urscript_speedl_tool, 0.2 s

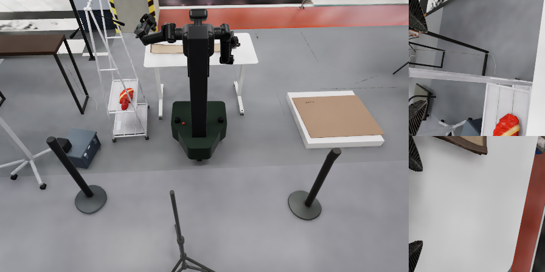R 330 1695 2645, 8 69 72, 97 -21 9, 95. L -697 1511 2551, -66 75 -2, 15 11 -98, 95. Camera 1717, 1 77 63, 100 -1 0

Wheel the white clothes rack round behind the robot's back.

speedl(in_tool([0.000, 0.000, 0.000, 0.00, 0.00, 0.00]), a=5) # right
rq_move(0) # right
speedl(in_tool([-0.049, 0.001, 0.035, -0.09, -0.36, 0.18]), a=5) # left
rq_move(0) # left
